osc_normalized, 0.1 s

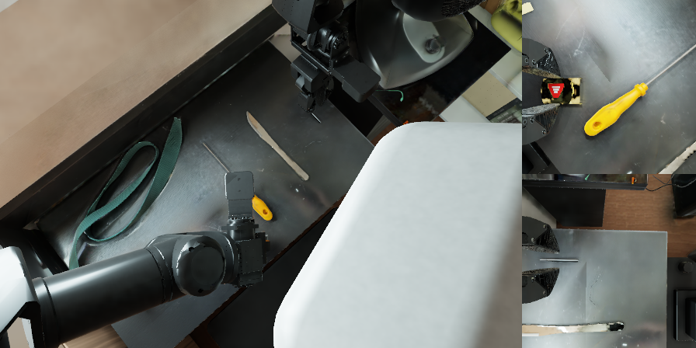R 358 -269 54, -17 0 -99, 0 100 0, 18. L 242 34 14, 13 -11 -99, -62 -78 0, 33. Camera 166 58 877, 18 -16 -97, -66 -75 0

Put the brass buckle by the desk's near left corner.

[0.000, 0.000, 0.000, 0.000, 0.000, 0.000, 0.59, -0.002, 0.001, 0.043, 0.004, 0.002, 0.000, 0.46]
